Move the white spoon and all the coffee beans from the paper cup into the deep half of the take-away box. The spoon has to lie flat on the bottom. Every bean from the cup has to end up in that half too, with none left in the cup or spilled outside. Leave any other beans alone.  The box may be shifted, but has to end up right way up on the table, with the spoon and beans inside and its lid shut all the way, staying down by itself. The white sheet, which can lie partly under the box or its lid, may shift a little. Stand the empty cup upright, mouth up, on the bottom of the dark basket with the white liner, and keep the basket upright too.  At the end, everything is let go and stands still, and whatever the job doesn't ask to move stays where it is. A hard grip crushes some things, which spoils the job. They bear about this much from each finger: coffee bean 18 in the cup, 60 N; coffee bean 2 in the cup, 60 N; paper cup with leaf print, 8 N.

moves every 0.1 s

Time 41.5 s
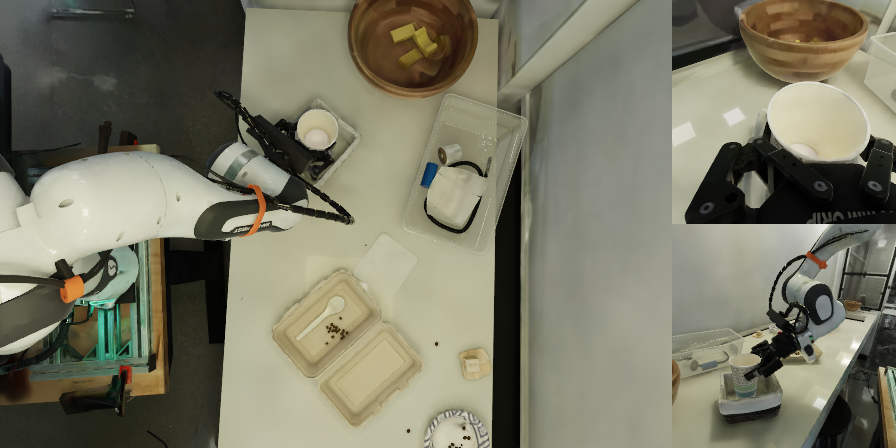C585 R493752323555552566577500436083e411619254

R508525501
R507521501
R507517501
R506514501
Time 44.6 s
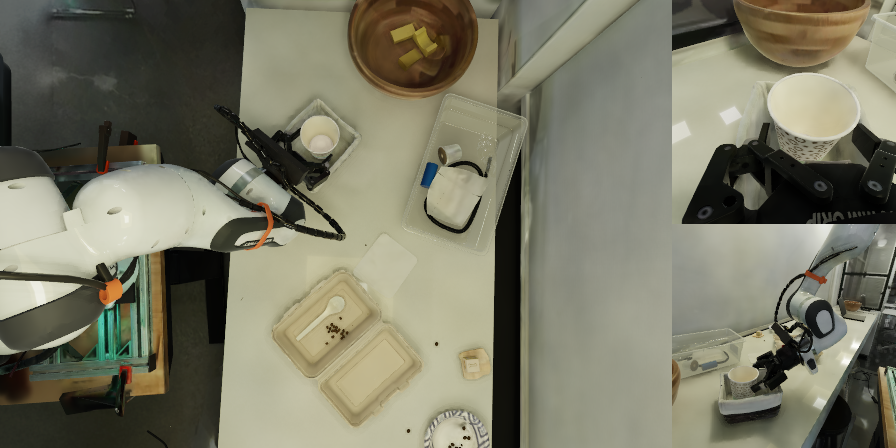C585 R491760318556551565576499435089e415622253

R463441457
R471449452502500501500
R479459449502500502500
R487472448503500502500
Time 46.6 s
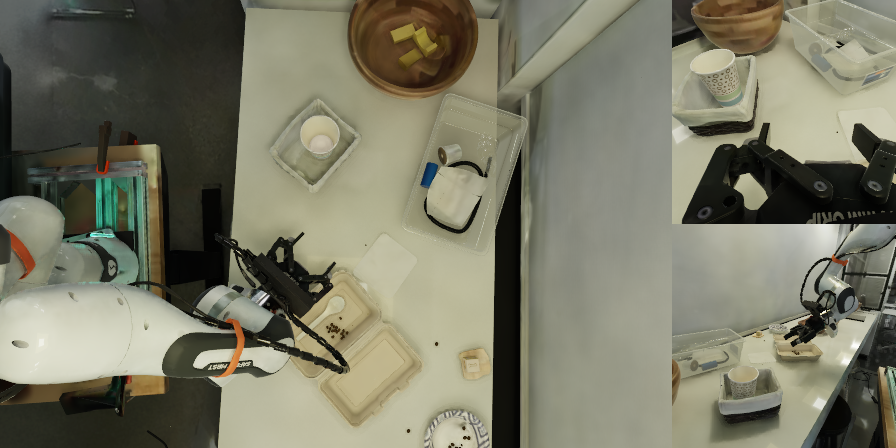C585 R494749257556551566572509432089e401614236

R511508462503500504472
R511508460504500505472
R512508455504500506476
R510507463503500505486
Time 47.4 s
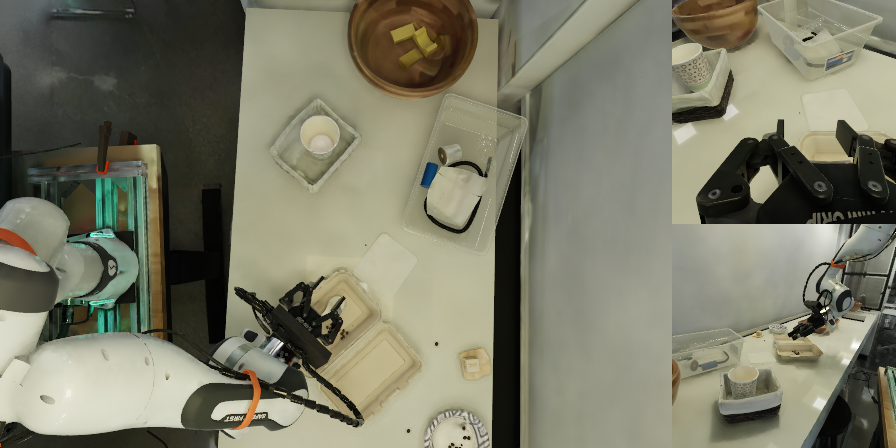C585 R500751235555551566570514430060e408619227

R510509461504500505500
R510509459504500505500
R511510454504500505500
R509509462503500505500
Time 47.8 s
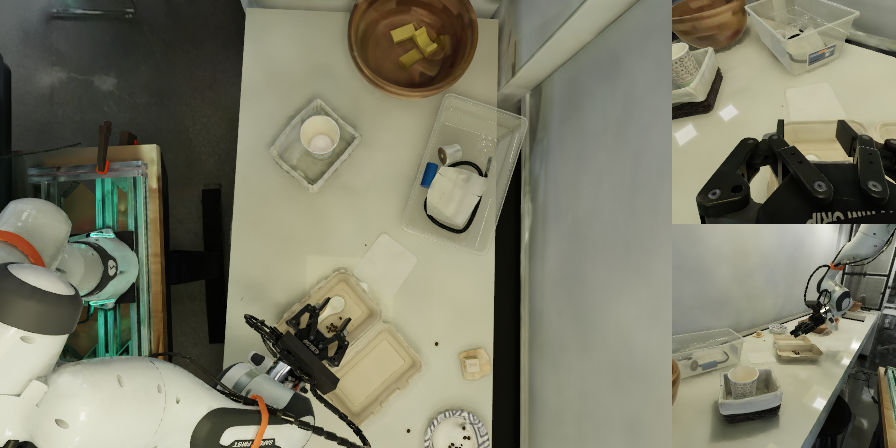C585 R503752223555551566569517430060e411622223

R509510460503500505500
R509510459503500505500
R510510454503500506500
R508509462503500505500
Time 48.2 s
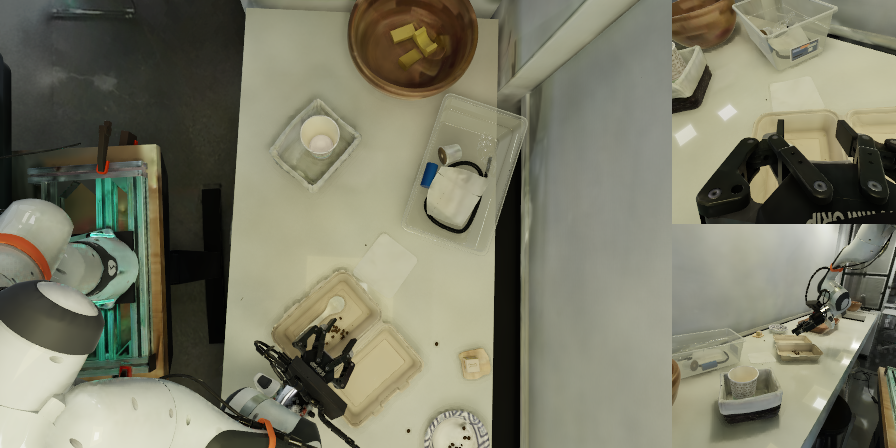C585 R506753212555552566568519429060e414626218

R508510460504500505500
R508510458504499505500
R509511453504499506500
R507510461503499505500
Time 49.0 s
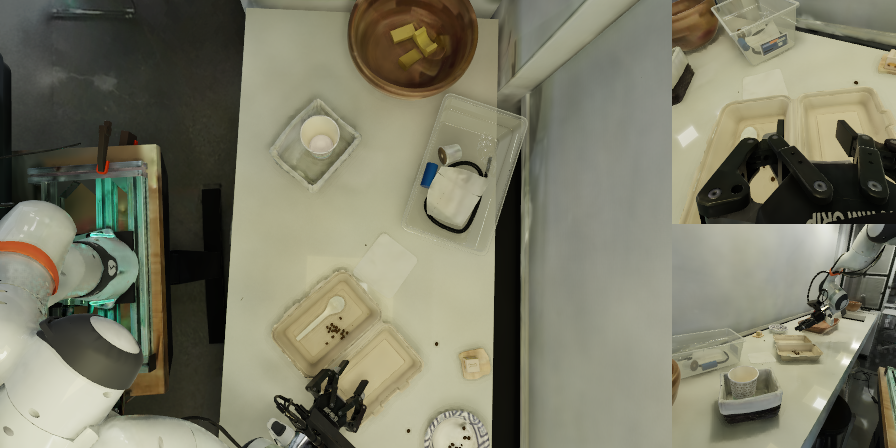C585 R513755190554552567565524428060e420636209

R507512459504500506500
R507512457504499506500
R509512452504499506500
R506512460503499505500
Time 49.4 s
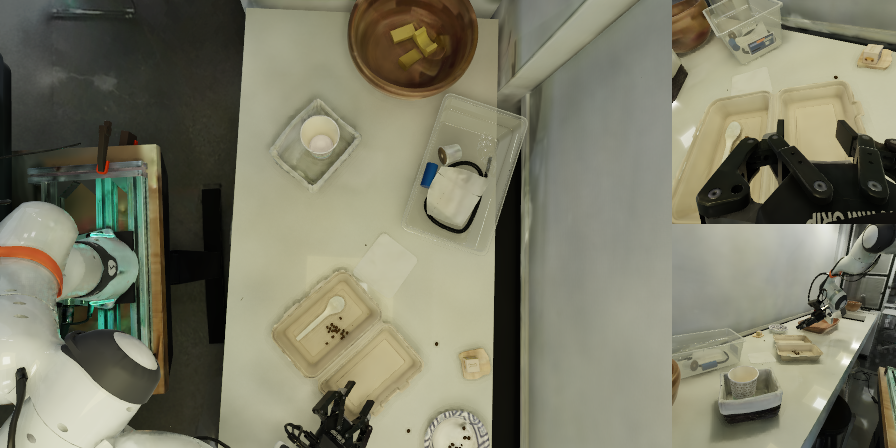C585 R515756180553552567564527428060e422642204

R506513458503500505500
R506514457503500506500
R507513455503500506500
R505512461503500506500
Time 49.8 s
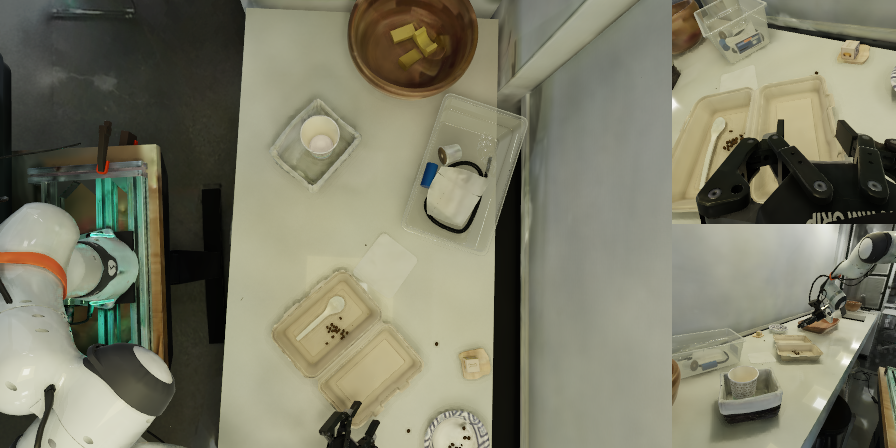C585 R518757169553552567563529428060e423650199

R504512465503500505500
R502512469503499505500
R501512472503499505500
R500511475502499505500
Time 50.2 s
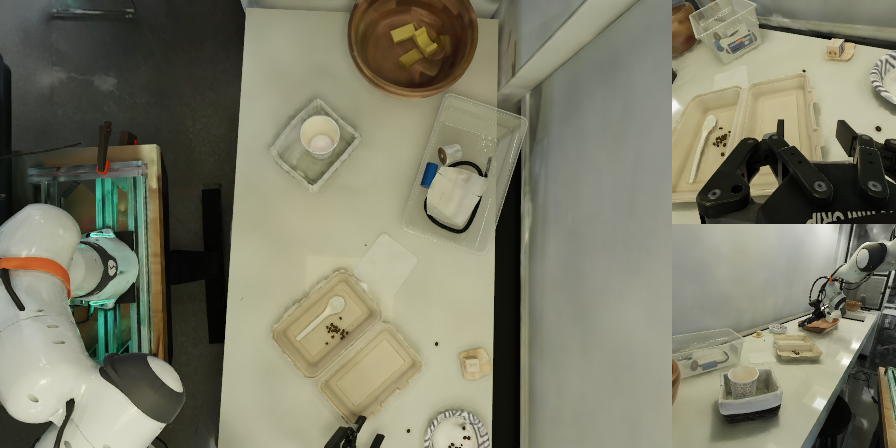C585 R521758161552551568563531428060e424658194

R498511478502500505500
R497510480502500505500
R496509484502500505500
R495508485502500504500
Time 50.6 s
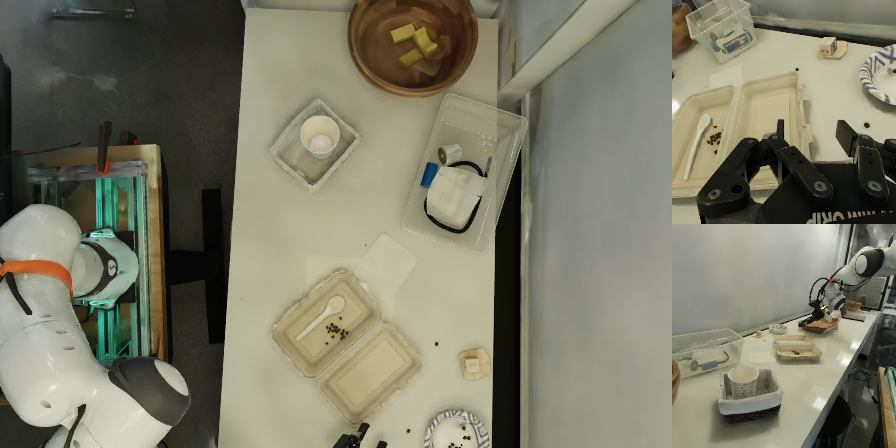C585 R522759157552551568562532428060e424662192

R495508485502500504500
R494508484502500504500
R493508485502500504500
R493508487501500504500
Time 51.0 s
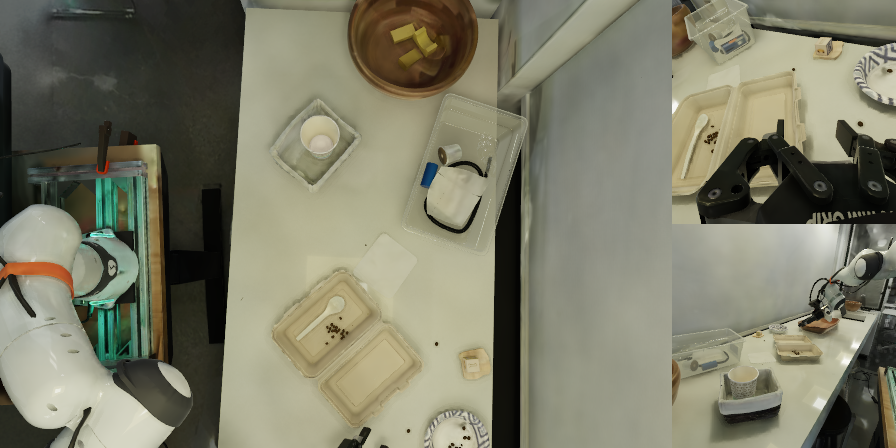C585 R523759155552551568562532428060e424665191

R492508490501499504500
R492507492501499504500
R492507493502500504500
R491507493502500504500
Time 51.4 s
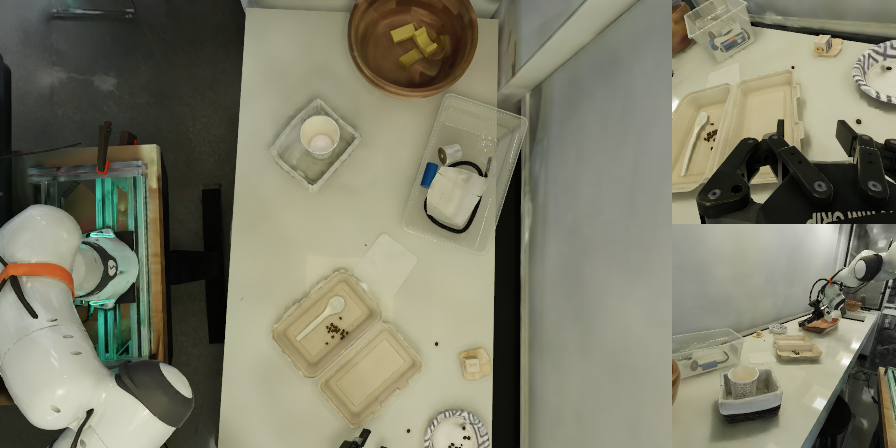C585 R523760154551552569562533429060e424666190

R493506494502500503500
R496504496
hold
R502499501
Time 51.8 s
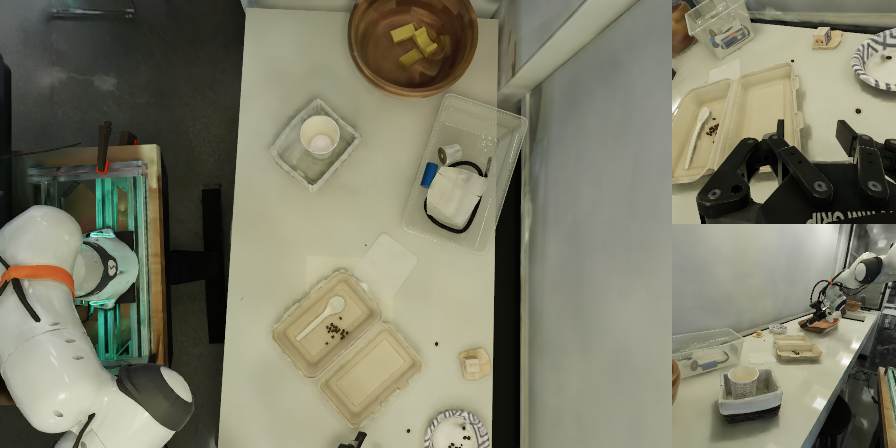C585 R521762152550552569561536429060e423669189

R502498502
R501498502
hold
hold
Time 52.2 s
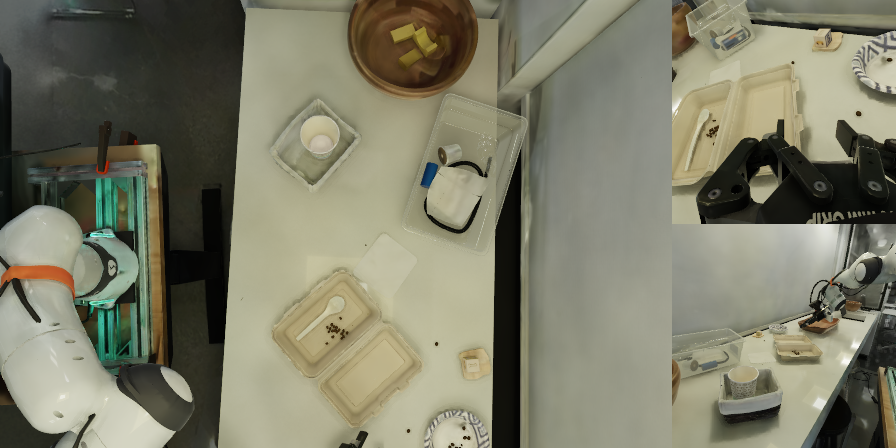C585 R522761152550552570561536430060e424669189

hold
R503509509
R507519517
R508527522
R508533523
R505534519
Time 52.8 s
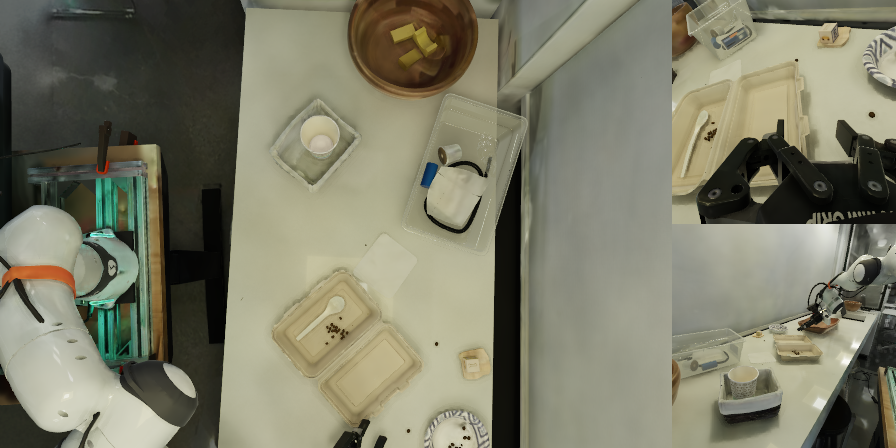C585 R523767158549551571561538431060e425671189

R502531514497500499500
R499525508497500499500
R499520505497501498500
R500513502497501498500
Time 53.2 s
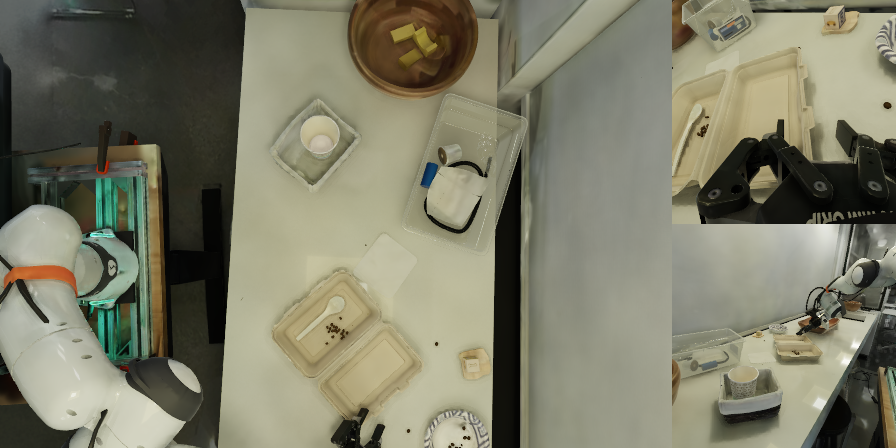C585 R523774161548551571562538431060e426673190

R501508501497501498500
R502505500497501498500
R502504500497501498500
R502504500497501498460
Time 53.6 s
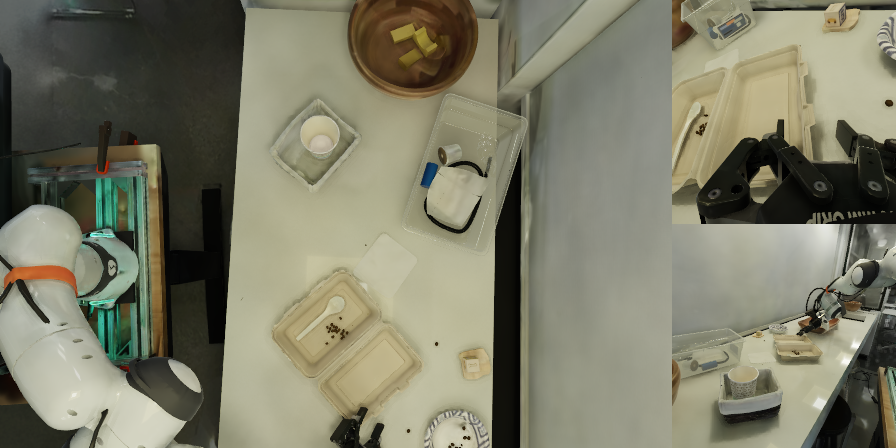C585 R523774161548552571562538431059e426673190

R502504500497502498460
R502503501498502498460
R501501502499501499460
R500499502499501500464
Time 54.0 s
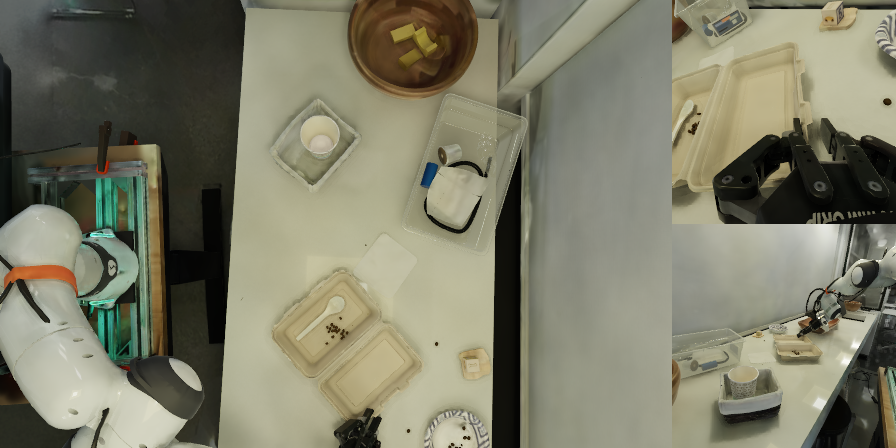C585 R523776161549552570562536430022e426673190

R499497500500500500474
R499496500500500500483
R499496499500500500493
R498498499
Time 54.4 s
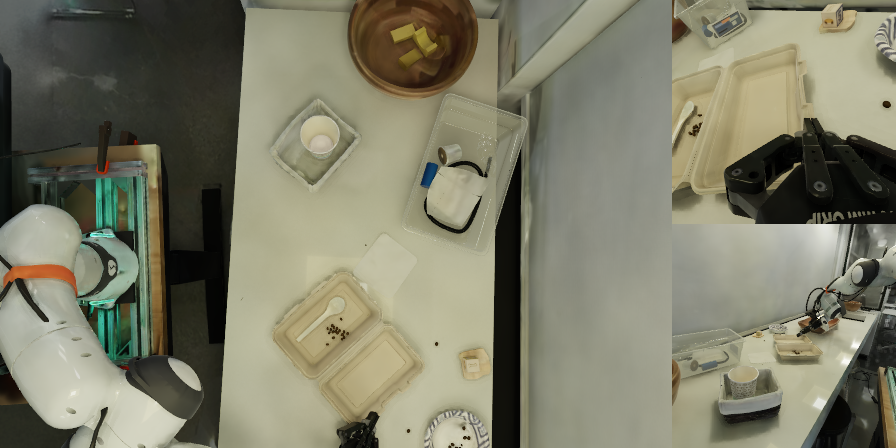C585 R523775161550552569561535429004e426672190

hold
hold
hold
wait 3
R499491501494499495497
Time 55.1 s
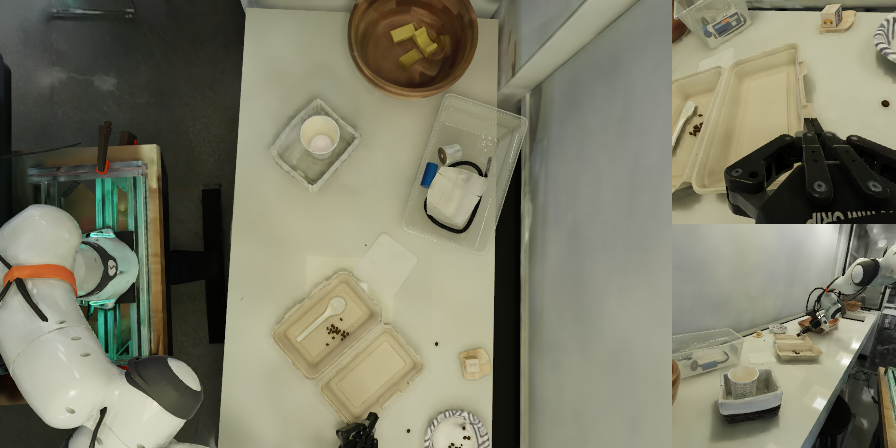C585 R523775161550552569561535429004e426671191

R499480502488499490497
R498471503482500485497
R495464505479501483497
R491461510479501483497
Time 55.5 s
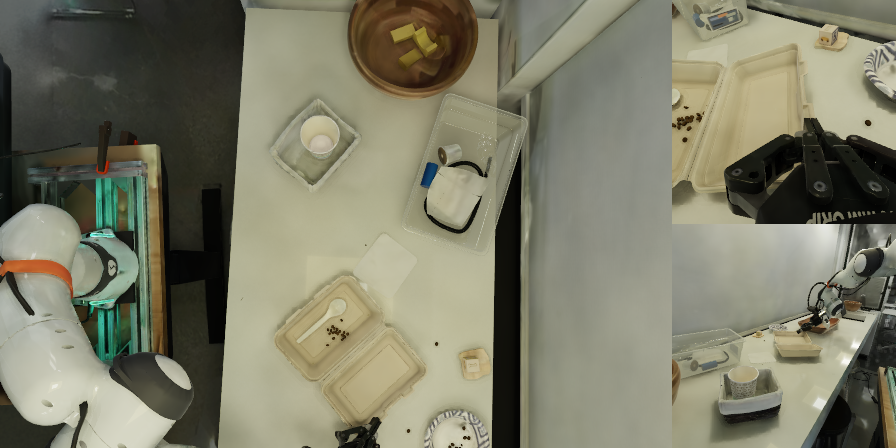C585 R524768160558555561566513426004e425660194

R488460513479501483497
R487461516479501483497
R486462517479501482497
R485463519479501482497
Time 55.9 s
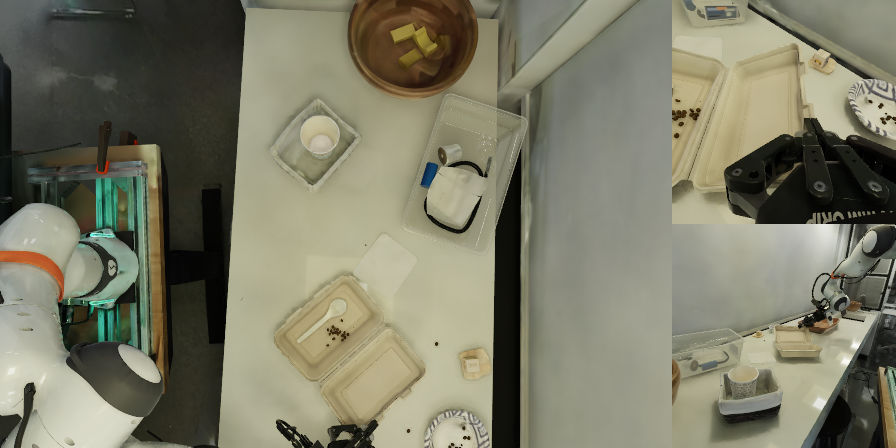C585 R522758162568555549565485426004e420644201

R484464521479501482497
R483466523479501483497
R482468524479500483497
R481470526479500483497
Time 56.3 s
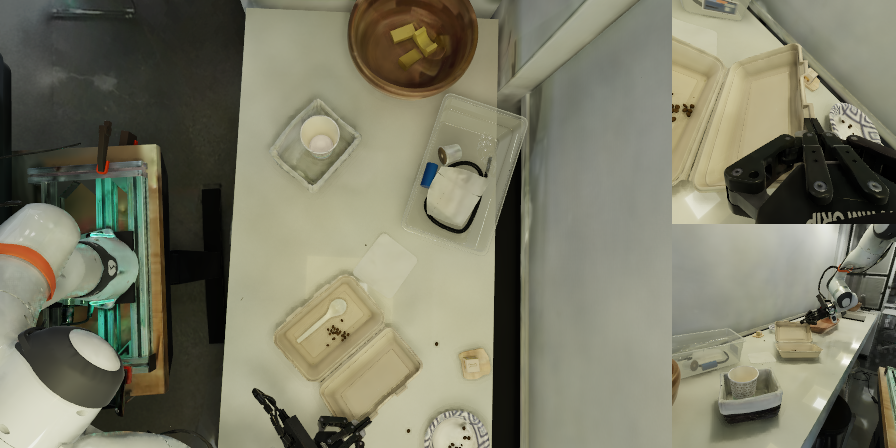C585 R518749167578550537559457432004e413632207

R481472526479500483497
R480475527479500483497
R479477527479500483497
R478479527479500483497
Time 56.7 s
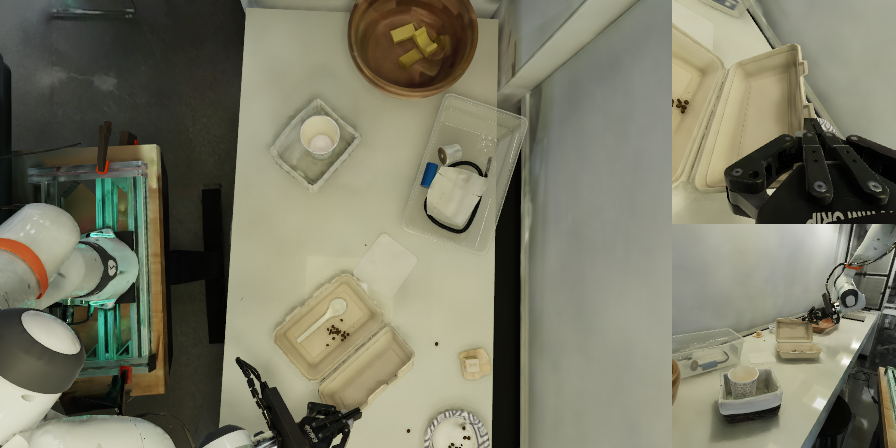C585 R512742173587542526549433444004e407624213

R477480528479500482497
R477482529479499482497
R477484529479499482497
R477487528480499482497
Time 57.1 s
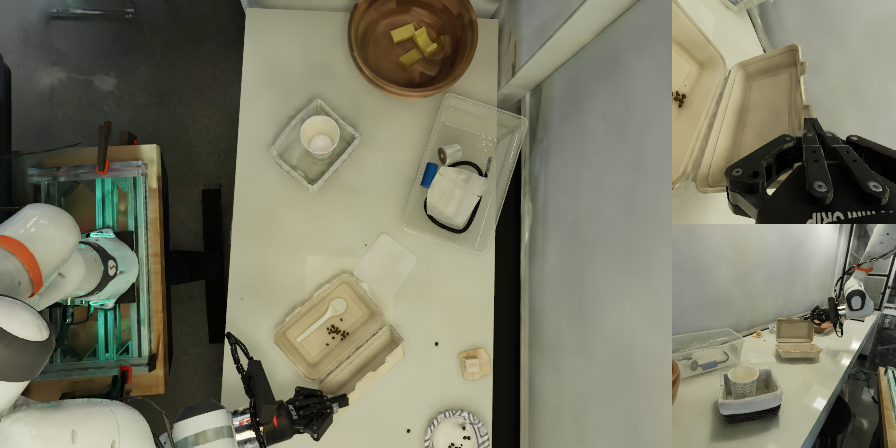C585 R505738181594530518535415461004e402619217

R477489528480499482497
R477491527480499481497
R478494526480500481497
R480497523481500482497
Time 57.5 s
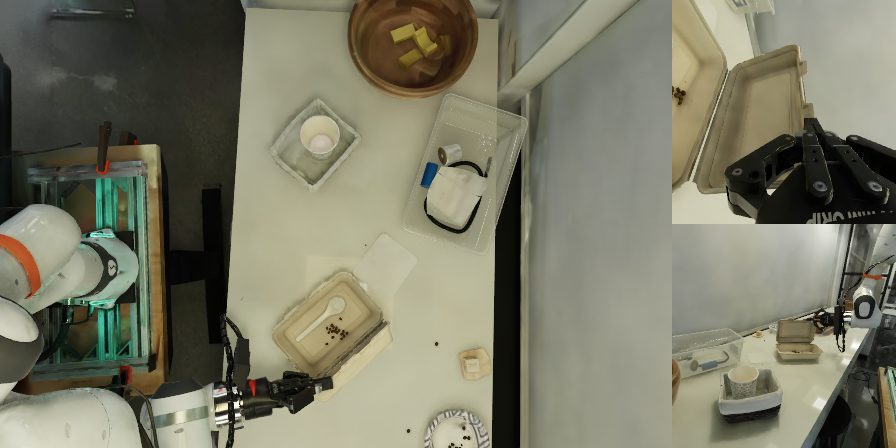C585 R498737190598515514518404481004e400618217

R484499519483500485497
R489501513485500487497
R493502508488500488497
R497502504490500490497
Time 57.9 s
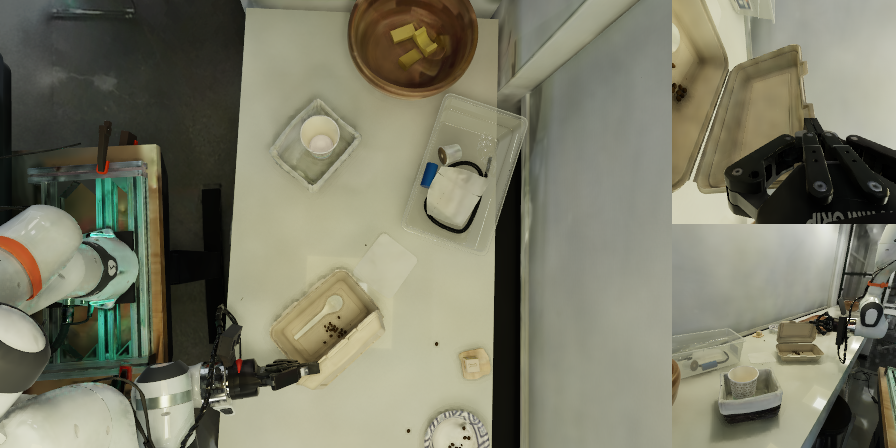C585 R492737197599505513506400496004e401619215

R500501501492500491497
R501501500493500492497
R502500499494500493497
R502500498495500493497
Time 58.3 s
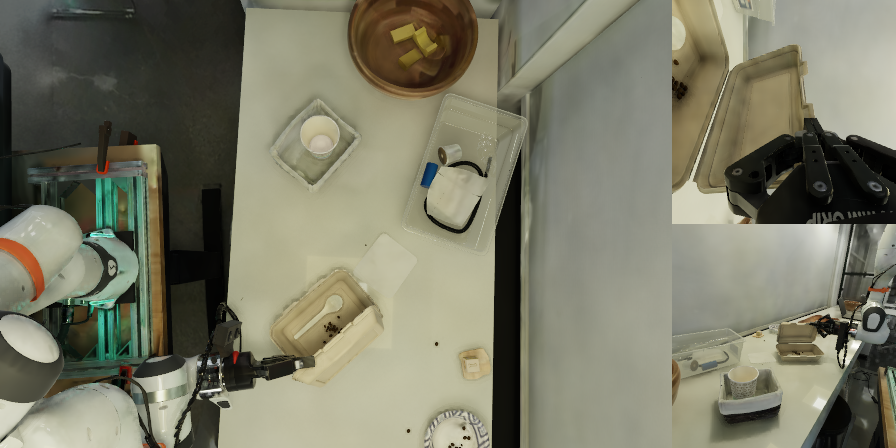C585 R490738200599500512500400503004e403622212

R502500498495500493497
R504499496496500494497
R505499495498500495497
R506498493499500496497
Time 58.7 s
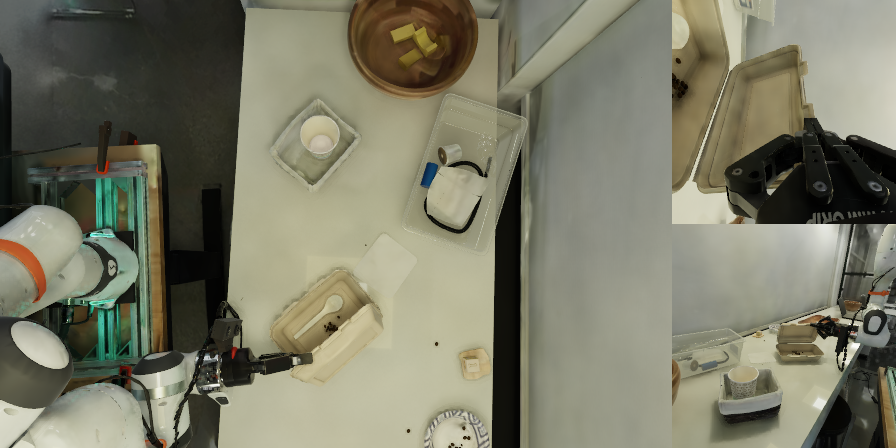C585 R489739201599497512497400507004e404623211

R507497492
R507497492
R508496492
R508497493
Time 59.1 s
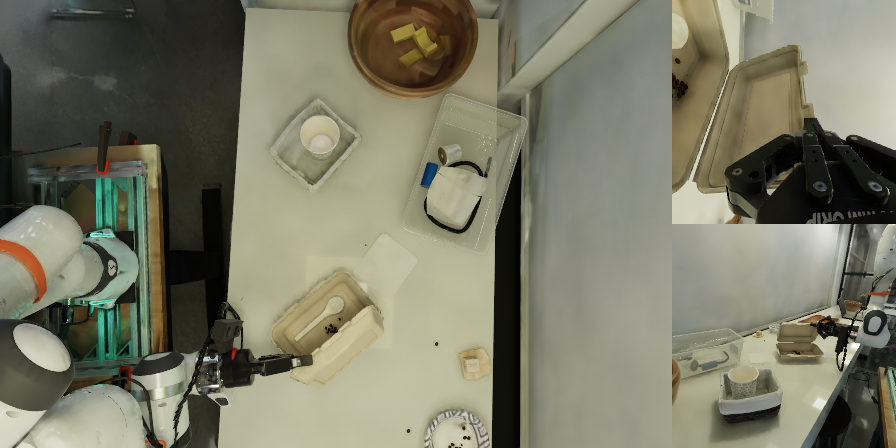C585 R489738199599496511495400507004e404624210

R507498496
R505500499
R503500502
R501500503
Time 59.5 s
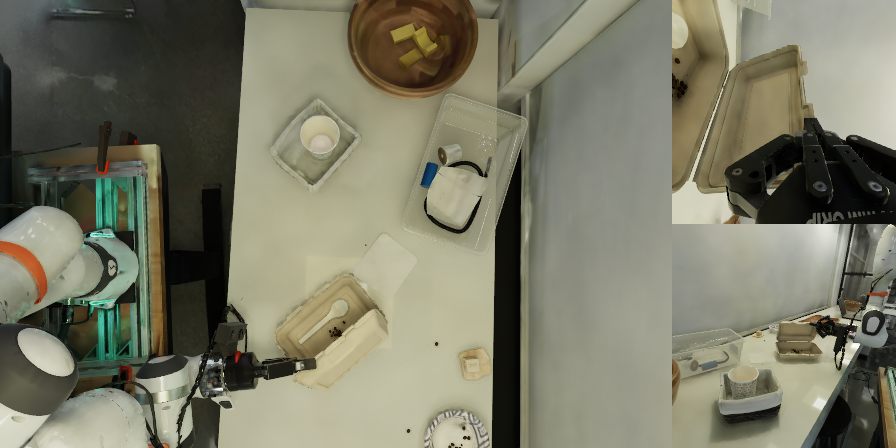C585 R491738198599495511494400507004e405625209

R500500503
R499499502
hold
hold
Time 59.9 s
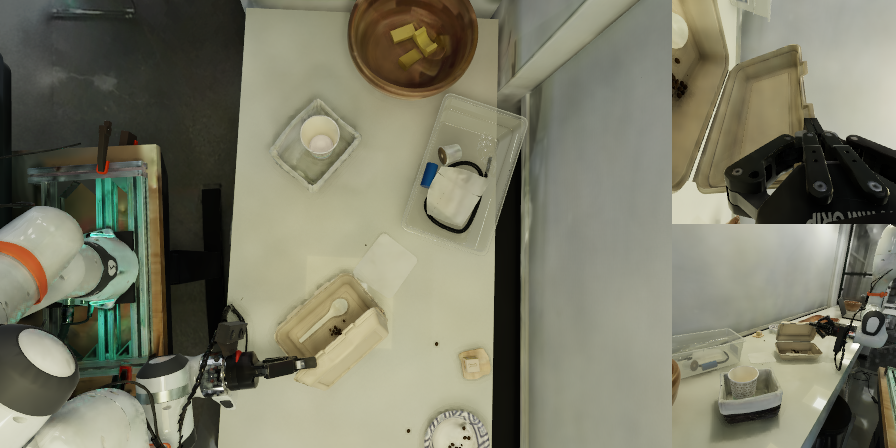C585 R491738199599494512494400507004e405625208

hold
hold
R499499500500500501523
R499499500500500501523
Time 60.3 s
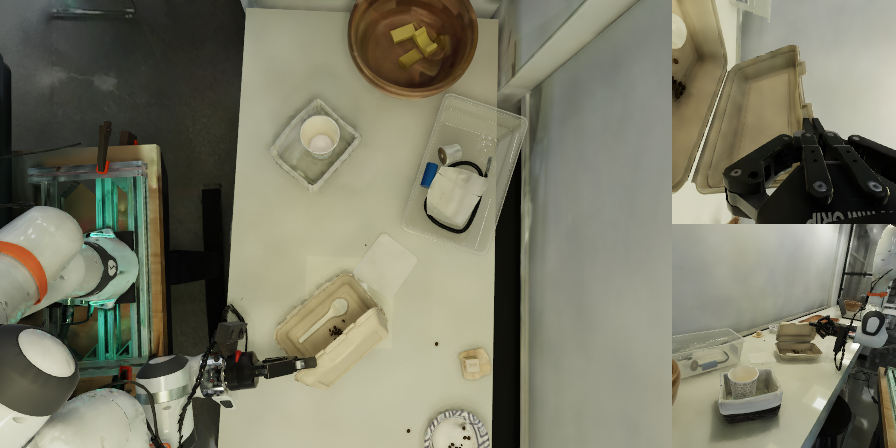C585 R491738199599494512494400507011e405625208

R499499500500500501520
R499499500500500501511
hold
hold
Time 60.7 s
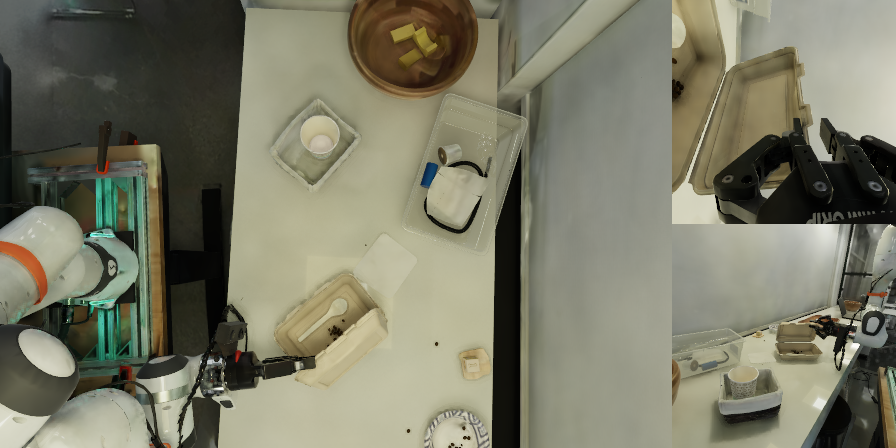C585 R491738199599494512494400507027e405625209

hold
hold
hold
hold
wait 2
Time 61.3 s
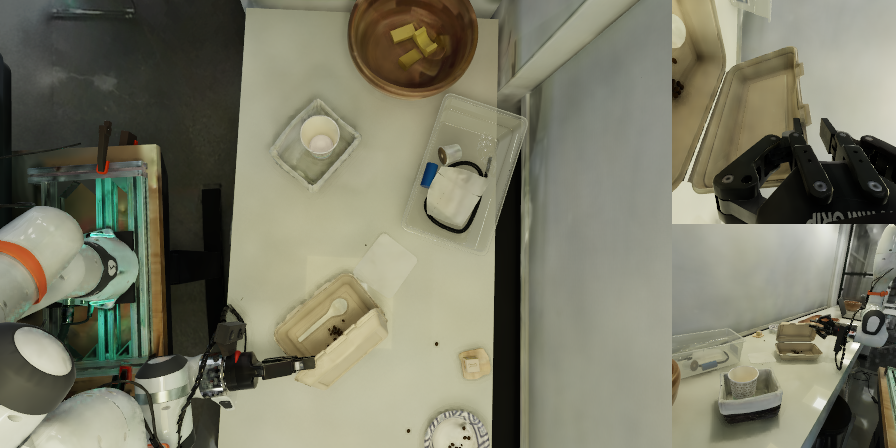C585 R490738199599495512494400507027e404624209

R490500511500499502500
R479499521500498504500
R477498523500498504500
R480488515498495509474
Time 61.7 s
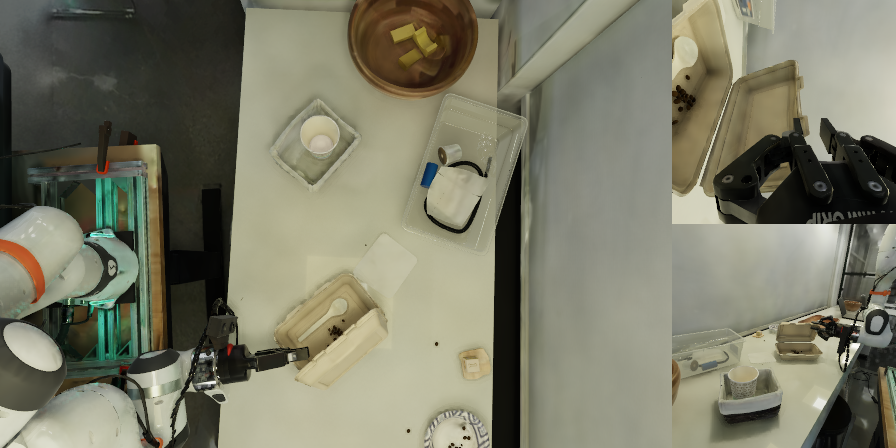C585 R486739204599499515498400506025e401621212

R485479505496492515474
R496471495495489519478
R505463490495488521488
R521463488495488521500
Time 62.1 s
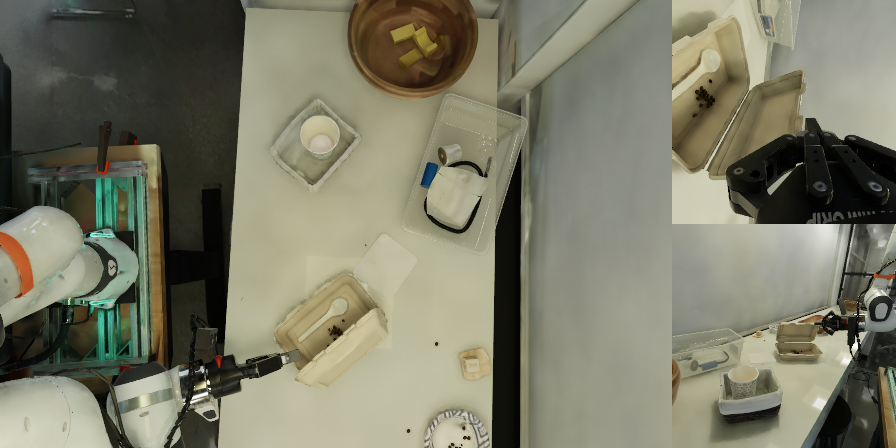C585 R483735202595520525518402511000e390613223

R534467487496488521500
R532478493497491515500
R538486493498491515500
R540494493499490516500
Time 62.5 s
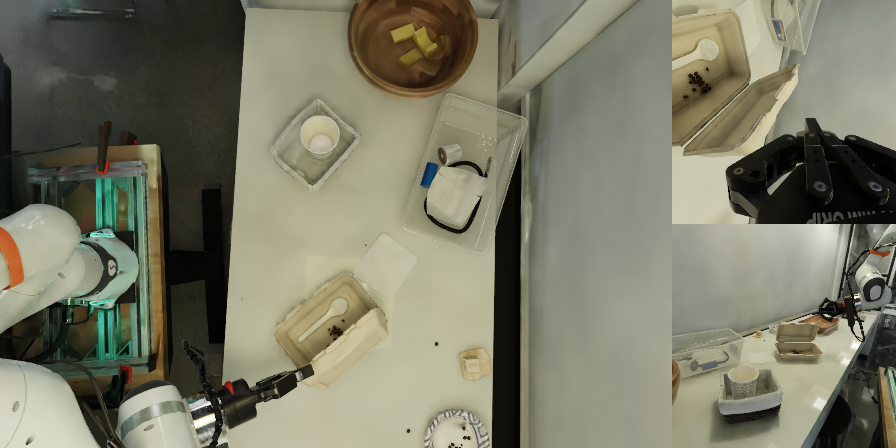C585 R490726198587538531534408517000e383609232

R536499494499491514500
R542501491499490516500
R546506490499488519500
R544525490499487520500
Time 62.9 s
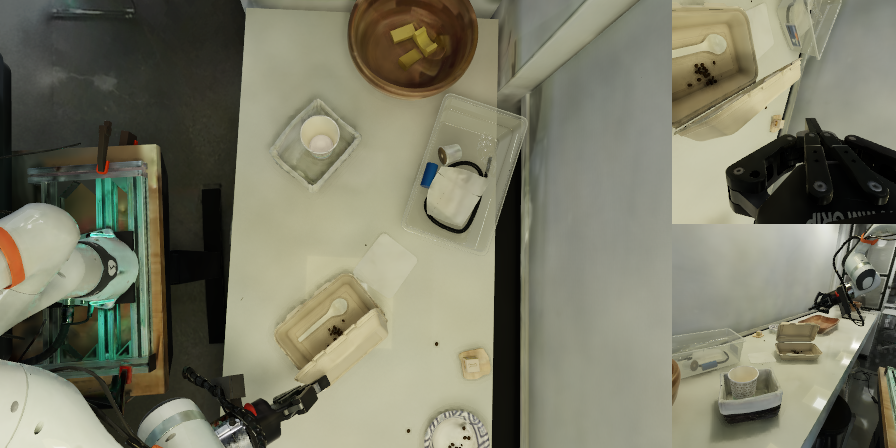C585 R498722193576553537547415524000e386609232

R541542491500488520500
R533549495501490516500
R517555508502492513500
R504556520502493510500
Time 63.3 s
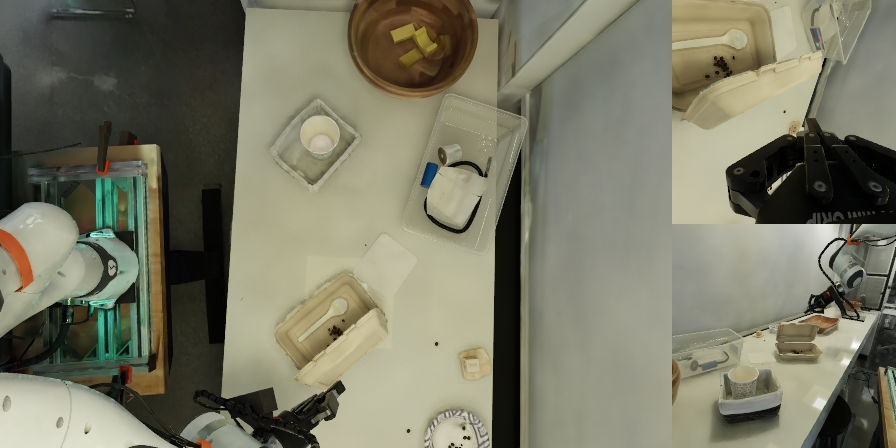C585 R503730190564565541558424530000e394613227

R500545523502494507500
R492537532502495504500
R485531538502496502500
R482527540502496501500
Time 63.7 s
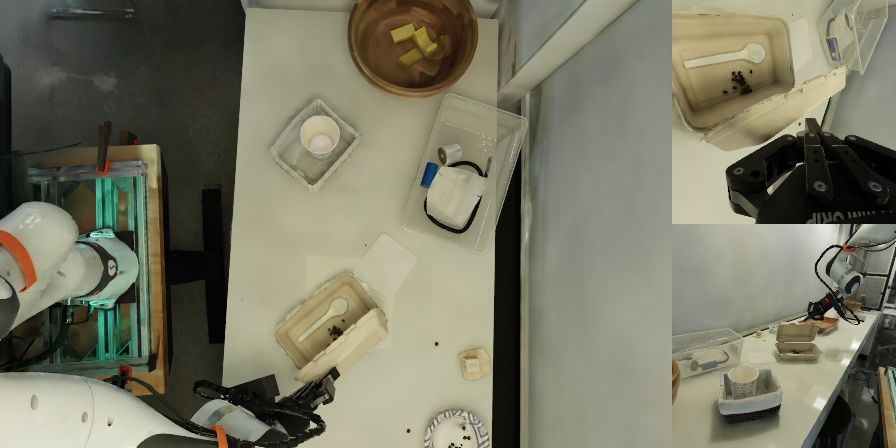C585 R500739195560568543561427530000e397614225

R479528543502497500500
R478529544
R480527541
R480531540
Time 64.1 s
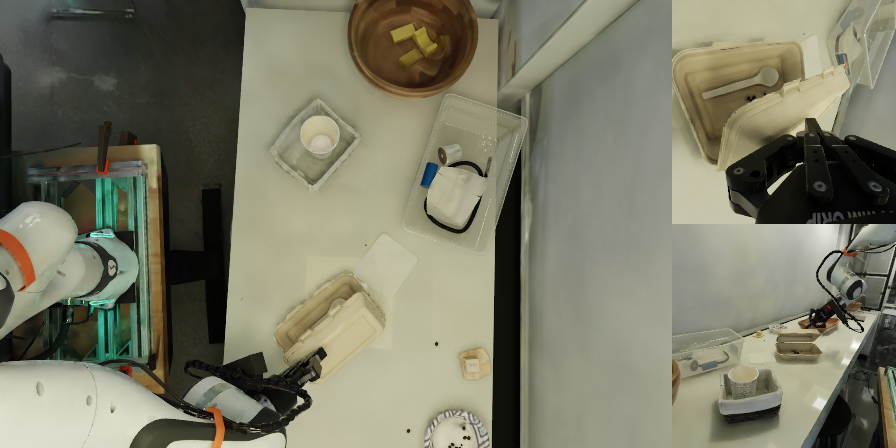C585 R493746204559568543562427530000e397614227

R481535538
R485533533501498498500
R490534529
R494536524
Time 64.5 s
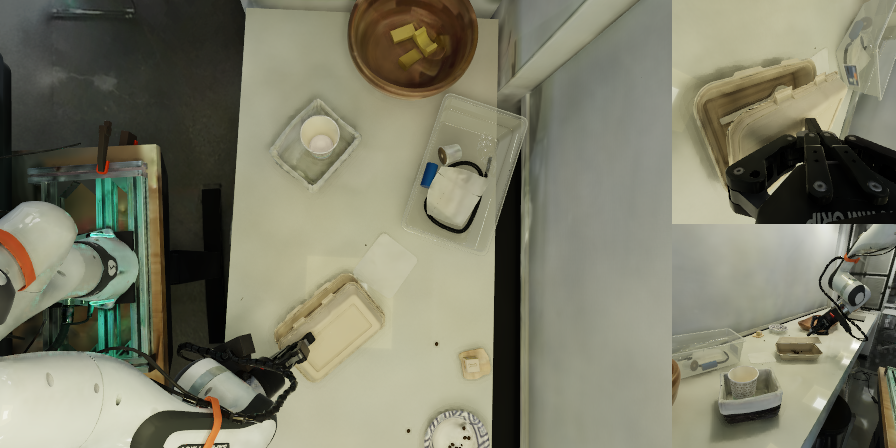C585 R487753210560568543561427530000e397614227

R498538521501497499500
R500540519501497499500
R502537518
R504534516
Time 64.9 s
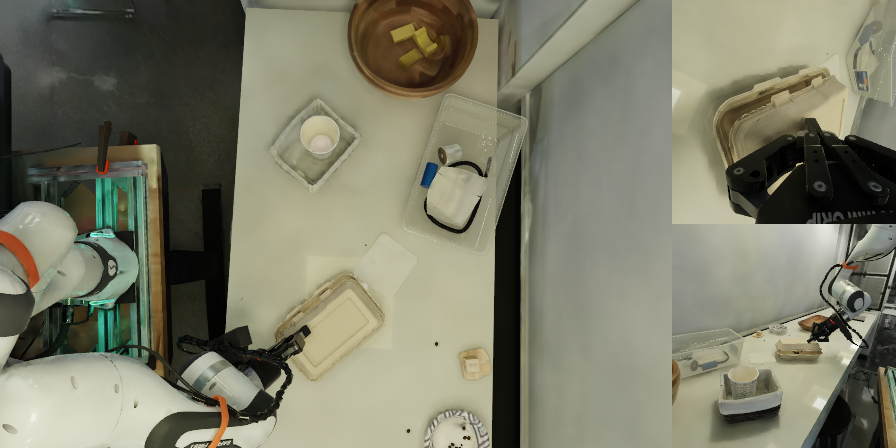C585 R485761212559568543561427530000e401616225

R506526514
R508519512
R510514511
R511511510
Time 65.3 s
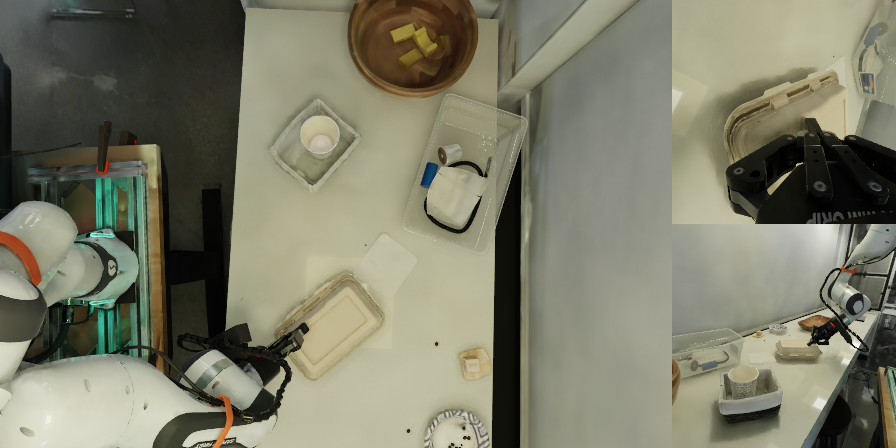C585 R484764213559568544561427530000e403618223

R510511510
R510511511
R508511510
R506509507
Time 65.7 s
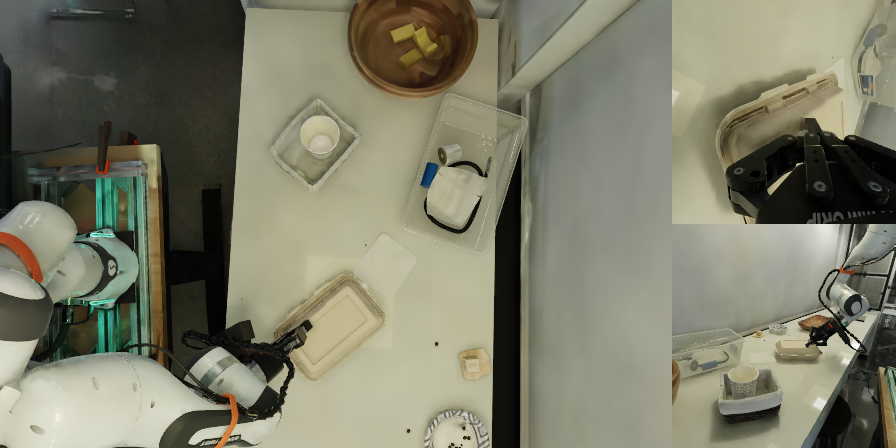C585 R486765215559567544560427531000e404618223

R503487504501499500540
R502466504501499500540
R497445500501500501540
R490428496501500501540
